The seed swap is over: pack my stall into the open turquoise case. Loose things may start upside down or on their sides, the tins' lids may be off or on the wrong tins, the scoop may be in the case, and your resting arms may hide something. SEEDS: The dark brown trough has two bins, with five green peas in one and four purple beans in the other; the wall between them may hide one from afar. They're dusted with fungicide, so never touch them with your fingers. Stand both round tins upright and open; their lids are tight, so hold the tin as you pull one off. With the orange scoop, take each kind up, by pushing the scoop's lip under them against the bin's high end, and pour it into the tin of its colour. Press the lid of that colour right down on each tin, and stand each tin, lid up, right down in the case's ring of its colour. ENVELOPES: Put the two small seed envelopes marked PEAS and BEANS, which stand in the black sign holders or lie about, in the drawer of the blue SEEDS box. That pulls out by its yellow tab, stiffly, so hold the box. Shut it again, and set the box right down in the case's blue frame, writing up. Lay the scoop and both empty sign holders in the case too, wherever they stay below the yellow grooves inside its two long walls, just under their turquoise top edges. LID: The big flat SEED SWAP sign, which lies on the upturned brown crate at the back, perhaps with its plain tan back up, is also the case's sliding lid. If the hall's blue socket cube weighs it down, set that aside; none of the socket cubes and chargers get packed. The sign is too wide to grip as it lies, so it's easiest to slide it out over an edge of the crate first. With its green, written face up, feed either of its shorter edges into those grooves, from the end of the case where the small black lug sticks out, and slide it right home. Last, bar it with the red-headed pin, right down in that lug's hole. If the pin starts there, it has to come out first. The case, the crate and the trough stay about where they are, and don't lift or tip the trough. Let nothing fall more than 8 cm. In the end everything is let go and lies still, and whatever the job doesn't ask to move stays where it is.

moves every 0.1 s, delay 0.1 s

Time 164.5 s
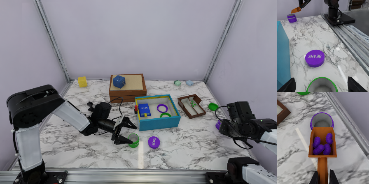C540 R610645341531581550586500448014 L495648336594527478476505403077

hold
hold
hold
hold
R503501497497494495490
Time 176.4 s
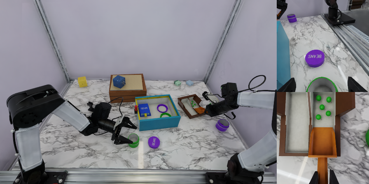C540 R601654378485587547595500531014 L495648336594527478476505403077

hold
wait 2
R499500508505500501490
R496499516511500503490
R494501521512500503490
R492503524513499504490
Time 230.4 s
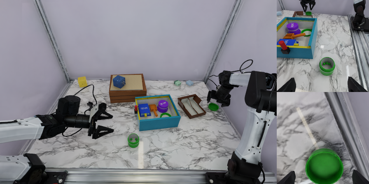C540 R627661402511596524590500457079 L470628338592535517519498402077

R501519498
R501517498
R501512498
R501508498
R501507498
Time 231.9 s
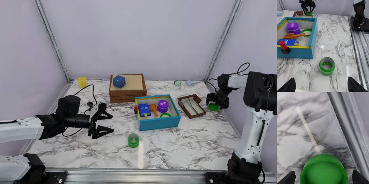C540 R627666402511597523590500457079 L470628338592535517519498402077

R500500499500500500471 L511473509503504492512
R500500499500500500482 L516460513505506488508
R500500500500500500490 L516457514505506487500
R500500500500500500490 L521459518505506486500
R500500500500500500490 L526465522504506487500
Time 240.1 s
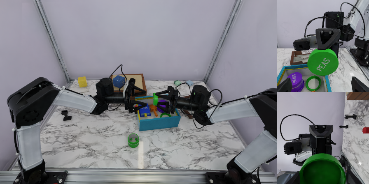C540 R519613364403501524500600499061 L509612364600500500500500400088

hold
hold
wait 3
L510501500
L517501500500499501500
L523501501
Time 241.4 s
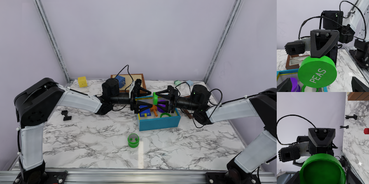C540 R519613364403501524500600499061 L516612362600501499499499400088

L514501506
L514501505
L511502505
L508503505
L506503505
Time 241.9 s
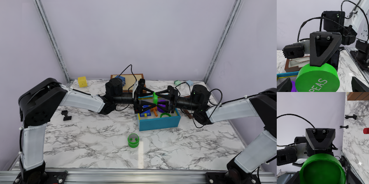C540 R519613364403501524501600499061 L519612362600501499499499400088

L505502505
L505502505
L504502504
L502501502
hold
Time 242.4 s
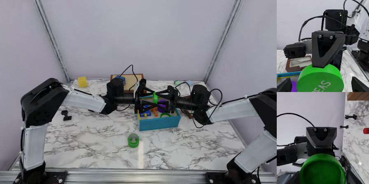C540 R519613364403501524501600499061 L520612363600501501501499400088

hold
hold
hold
L500499500501501499461
L500499500501501499461
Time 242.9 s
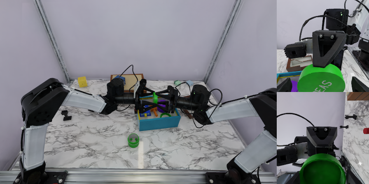C540 R519613364403501524501600499061 L520613364600501501501500400075

L500499500501500499475
L500499500501500499490
L500499500501500499490
L500499500501500499490
hold
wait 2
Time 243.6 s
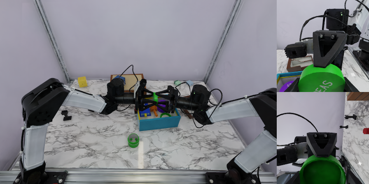C540 R519613365403501524501600499061 L520613364600501501501500400061

hold
R499499500500500501520
R499499500500500501520
R499499500500500501516
hold
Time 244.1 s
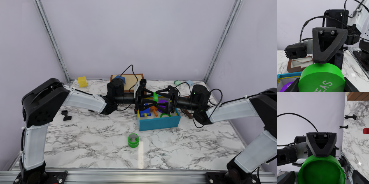C540 R519613365403501524501600499079 L521612364600500501501501400061

hold
hold
R510501498499502500500 L500504500498500502490
R519502496499504500500 L500506500498500503490
R534504493499505499500 L497508498496500511490
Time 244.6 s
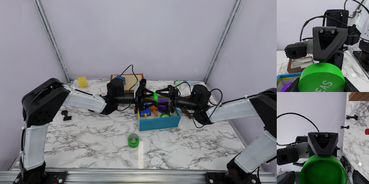C540 R520611364403499525499600501079 L521612364600500501501501400061

R545508489498505499500 L495509496495500520490
R535510491497503499500 L495509496494500519490
R519512491496500498500 L489499491496500522490
R504515492495497498500 L485493487497500523490
R501517492495497498500 L479493482498501528490
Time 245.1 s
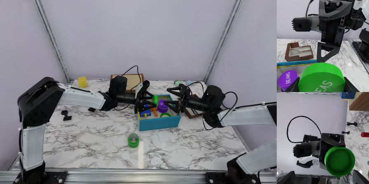C540 R531609364405497532498600504079 L520617363598521501501497400061

R501517493495498498500 L475494478499501530490
R501517494495498498500 L470500474499501533490
R501515495495498498500 L466508471499500534490
R501510497497499498500 L463516469499500535490
R501507499 L460520469499500534490
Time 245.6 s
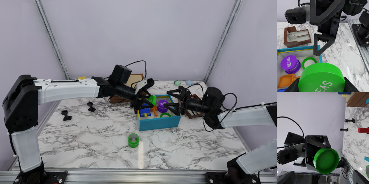C540 R531611362404499529499600502079 L514615357586551501501500400061

R501506501 L459521470500500532490
R501505501 L459520471500499531490
R500504501 L460519472501499529490
R500503501 L461518473501499528490
R500502501 L462520474501499528490
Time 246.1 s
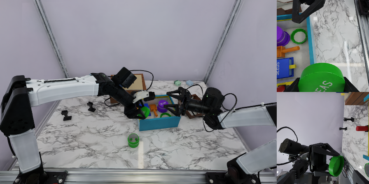C540 R531613362404500529500600500079 L505626348563578501501501400061

R500501502 L463521476501499528490
R500500501 L465524478501499528490
L467529479500499529490
L469536482499498530490
L472539485498498530490
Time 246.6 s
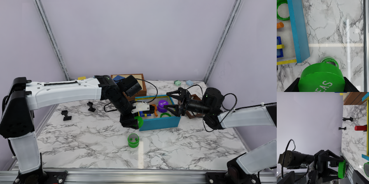C540 R531613362404501529500600499079 L497636340535594504498505400061

L475530489498497524490
L478523492498497521490
L481518494499496518490
L485516495499496517490
L485516493498496516490
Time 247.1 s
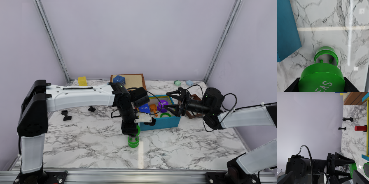C540 R531613362404501529501600500079 L495645338517598505497506400061

L485514493497496514490
L485510494497497511490
L486508495497497509490
L487508495498497507490
L488509494498497507490
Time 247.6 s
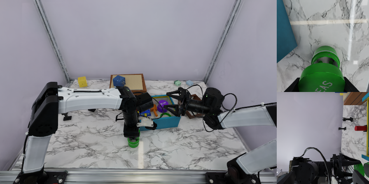C540 R531613362404501529501600500079 L494649338510599505497505400061

L488509494497497507490
L488509494497497506490
L488508495497497506490
L488505495497497505490
L488504495497497505490
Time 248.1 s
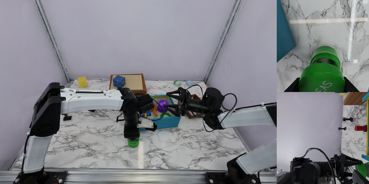C540 R531613362404501529501600500079 L494650338509599505497505400061

L489504495497497505490
L488504495497497505490
L489504495498497505490
L489504495498498505490
L490504496498499505490
L492503496498499504490
L495502498
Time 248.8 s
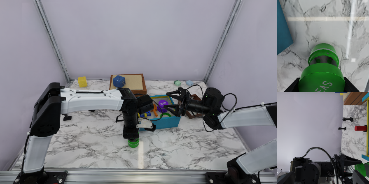C540 R531613362404501529501600500079 L492651337506600504499504400061

L498501499
hold
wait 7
L504500501
L506501501501501499490
L508502501
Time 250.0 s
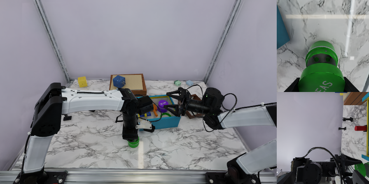C540 R531613362404501529501600500079 L491652337503600502500502400061

L511500501
L511497501501501498490
L510495502501501497490
L509496503501501497490
L507499502501501498490
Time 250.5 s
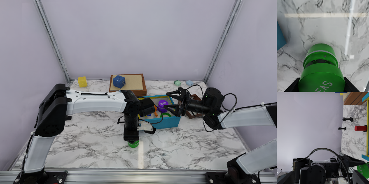C540 R531613362404501529501600500079 L492654336502600502499502400061

L507502502
L507504502500501499490
L508505502500501500490
L508505503
L508506503500501500490
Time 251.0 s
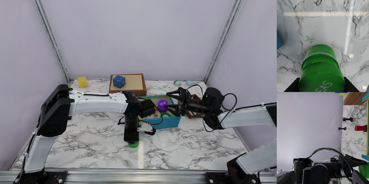C540 R531613362404501529501600500079 L493656337501600501499501400061

L505509502
L505509501
L503510501499501501490
L504508501500501501490
L504507501
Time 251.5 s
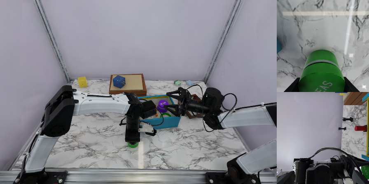C540 R531613362404501529501600500079 L493658337499600501499501400061

L504505501
L504505501
L504505501
L504505501
L504505501
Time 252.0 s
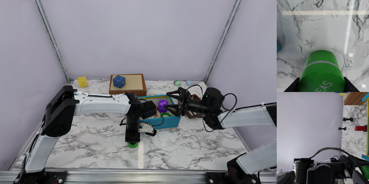C540 R531613362404501529501600500079 L493658337499600500499500400061

L504504501
L504504501
L504504501
L504504501
L504504501
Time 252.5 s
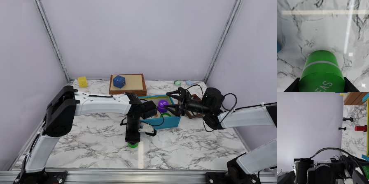C540 R531613362404501529501600500079 L493658337498600500499500400061

L504504501
L504504501
L504504501
L504502501
L504499501
L503499501500500499517
L503499501500500499517
L503499501500500499515
L503493501
L503488501501500497500
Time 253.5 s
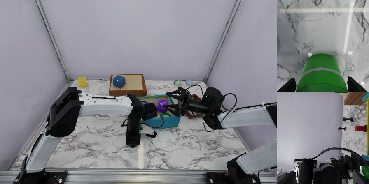C540 R531613362404501529501600500079 L493662337496600499499499400077

L504487501501500496500
L504487501501500496500
L504487501501500496500
L503487501501500497500
L503488501501500497500
L502481501502500496500
L498477499502500496500
L492473498
L486473497501500501500
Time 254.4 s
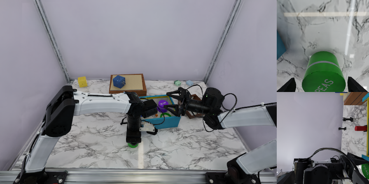C540 R531613362404501529501600500079 L495654338503600503499503400077

L477473502504503511500
L469473508508505519500
R499501499498499494510 L464477520510506522500
R498503497497498488510 L457487526510507524500
R498503496496498484507 L454498527508506524500
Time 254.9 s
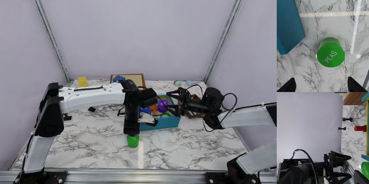C540 R531613362404504529503600498088 L491639341498599514494513401077

R498505490496497481500 L452504531506506524500
R497514486494496479500 L452505538506505522500
R496522483492496477500 L454504540505504520500
R493522482493496476500 L454505540504505520467
R492519481496496476500 L454506538503505520467
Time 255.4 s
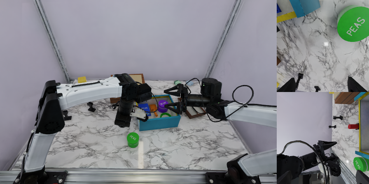C540 R530612361406523526523597497089 L478636353482596522487520403066

R491514481499496476500 L456506536503505519478
R490513480501496476500 L454508536502505520500
R489513479501496476500 L453509536502505520500
R488514480502497476500 L452511534501505521500
R486518480501497476500 L450514534500505522500
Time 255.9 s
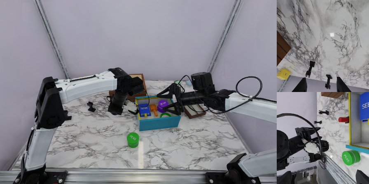C540 R522612355414545522547588502089 L465634367470591530479524405044

R484522481501497475500 L450516533499504522500
R484526482500497475500 L451517532498504522500
R483527481501497475500 L452519533498504522500
R483527481501497475500 L451523533497504523500
R483527481502497475500 L452527532496504524500
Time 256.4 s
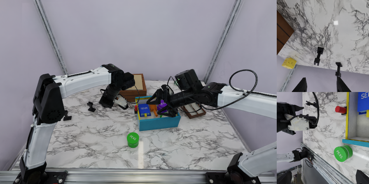C540 R512618349426565518567574508089 L451634379457584533473523406044

R484529481502497475500 L452531532494505526500
R486530481502497475500 L452533531493505527500
R490528483501498477500 L456532527493505526500
R490532482501497474500 L459535522492505527500
R491535480501497471500 L461537519491505529500
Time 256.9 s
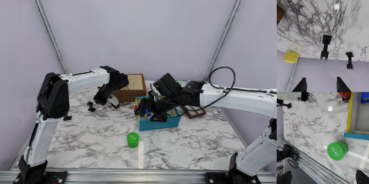C540 R502626343442580516582556513089 L438640389442574533466514407044

R491539479501496467500 L470533512492504524500
R495541478501496466500 L476527506493503519500
R505532485501498473500 L482517503495502513500
R511528488501499474500 L484512501496501511500
R513522490502499476500 L485513500496500510500
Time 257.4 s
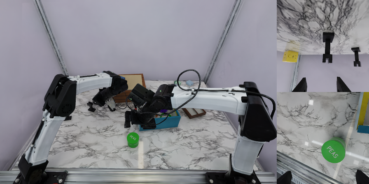C540 R495637337464592514593533519089 L435644392435569533462508408044

R508519491502498477500 L485513499495500509500
R509519489501498480500 L486514498495500508500
R512518490500498481500 L489512498495500507500
R514514493501498483500 L494507498497500504500
R511511495501498485500
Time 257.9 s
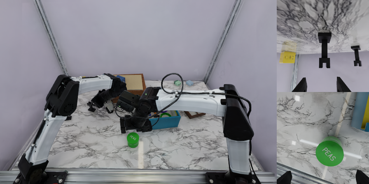C540 R492642337479597515596518521089 L431648392430564530462502408044

R511511494501498485500 L500498498
R511512493501498485500 L501497498
R510512493501497485500 L501497498
R512510493501497487500 L501497498
R514507493501498489500 L501497499
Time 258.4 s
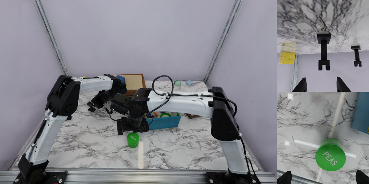C540 R490645337486598516597510522089 L431648392429564530462501408044

R516504493500498490500 L501497499
R515503494500498491500 L502498500
R514503494500498492500 L502498500
R513503494500498492500 L502498500
R512504494500498492500 L502498500
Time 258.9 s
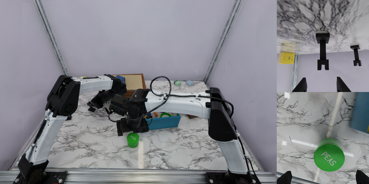C540 R491645336489598516597507523089 L431648391429564530462500408044

R509503495500499494500 L502498500
R506502497500499496500 L502498500
R503500500 L502498500
L501498500
L501498500
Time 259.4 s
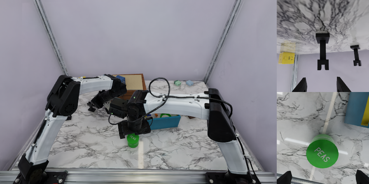C540 R494646335495599516597501525089 L431648391429564530462500408044

L501498500
L501498500
L501498501
R495514506501501503500
R491527511502501505500
R492528510502501504500 L501498500
R497534509501501501500
R499534508500501500500
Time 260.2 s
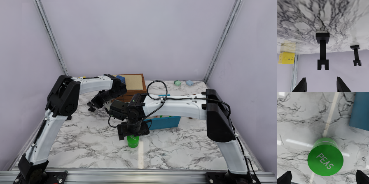C540 R492652336493598517597503525089 L431648391429564530462501408044

R503527506500501499500
R506520504499501498500
R506511503
R504507503
R504506503
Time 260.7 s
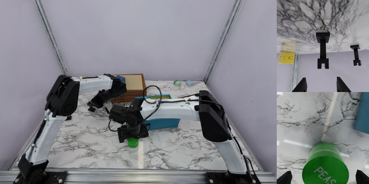C540 R492657336494598517597502525089 L431648391429564530462501408044

R504506503
R504506503500501500461
R504506503500501500461
R504506502500501500474
R503505502500501500490
R503505501500501500490
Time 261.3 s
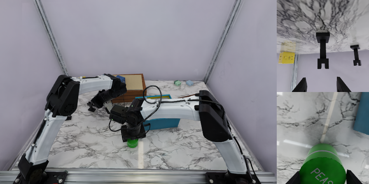C540 R492657337494598517597502525061 L431648391430564530462501408044

R503505502500501500490
R506501500499501498490
R509496499499501497490
R509486499499501497490
R510476499499501497490
R520458496500501499490
R528440493502502502490
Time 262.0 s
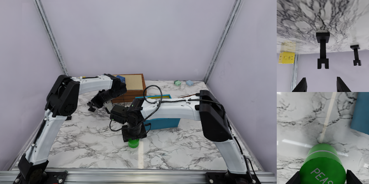C540 R495656336498599515597498524061 L431648391430564530462501408044

R540429496504501505490
R534436497505501505490
R541440503505501505490
R542456508504501502490
R547467510503501500490
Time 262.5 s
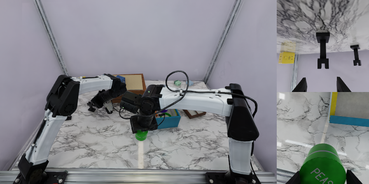C540 R508637337493598519597503522061 L431648391430564530462501408044

R546465513504500501490
R532470509504499502490
R530471510504499503490
R532474513503499503490
R539475516503499503490
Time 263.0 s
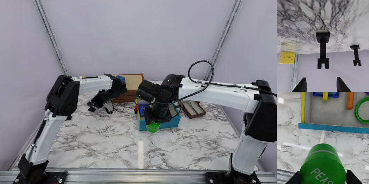C540 R521630344492597523598503520061 L431648391430564530462501408044

R530477512503499503490
R528477513503499504490
R527480515503498504490
R532482520503498504490
R525483516503499504490
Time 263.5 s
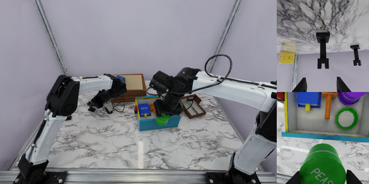C540 R532626351493597525598503518061 L431648391430564530462501408044

R521483519504499506490
R516486521505498507490
R520488528505499507490
R516488525505499507490
R505491525506498508490
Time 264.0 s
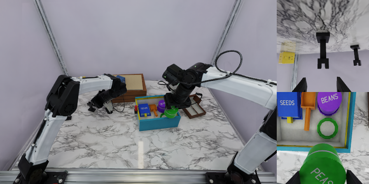C540 R544625362493596528599504513061 L431648391430564530462501408044

R496496523507497508490
R492499524506498508490
R492501524506499507490
R492501523505500507490
R491502516504499506490
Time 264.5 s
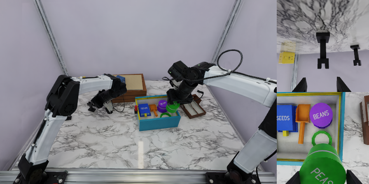C540 R546627370489594533599507513061 L431647391430564530462501408044

R490504510502499505490
R490504506502498505490
R489505504501498504490
R490507503501498504490
R489506503501499504490
